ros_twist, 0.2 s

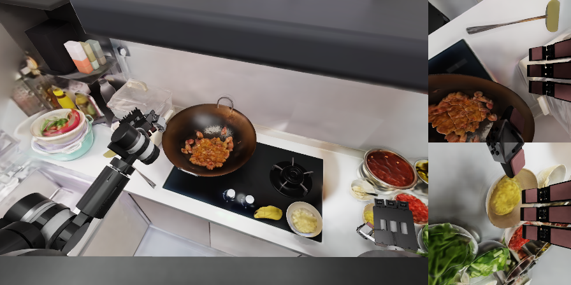R 380 -665 83, 75 24 -62, 39 -91 12, 45, tips -26 91 162, -30 136 164, -35 158 141, -33 178 115. L 733 261 233, 83 -50 -24, -22 -69 69, 62, tips -23 -98 158, -19 -162 173, -27 -182 148, -26 -201 120. Base. Camera 112 -1 937, 62 0 -79, 0 -100 0

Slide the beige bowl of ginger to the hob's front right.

right_twist: {linear: {x: 0.007, y: 0.006, z: -0.040}, angular: {x: 0.00, y: 0.00, z: 0.00}}
right_gripper: {position: 0.046}
right_thumb: {thumb_x: 0.000, thumb_y: 0.000, thumb_z: 0.000}
right_index: {index_x: 0.002, index_y: 0.005, index_z: 0.005}
right_middle: {middle_x: 0.001, middle_y: 0.005, middle_z: 0.004}
right_ring: {ring_x: 0.002, ring_y: 0.007, ring_z: 0.005}
left_twist: {linear: {x: 0.001, y: -0.002, z: 0.001}, angular: {x: 0.00, y: 0.00, z: 0.00}}
left_gripper: {position: 0.061}
left_thumb: {thumb_x: 0.000, thumb_y: 0.000, thumb_z: 0.000}
left_index: {index_x: 0.000, index_y: 0.000, index_z: 0.000}
left_middle: {middle_x: 0.000, middle_y: 0.000, middle_z: 0.000}
left_ring: {ring_x: 0.000, ring_y: 0.000, ring_z: 0.000}
cmd_vel: {linear: {x: 0.000, y: 0.000}, angular: {z: 0.00}}
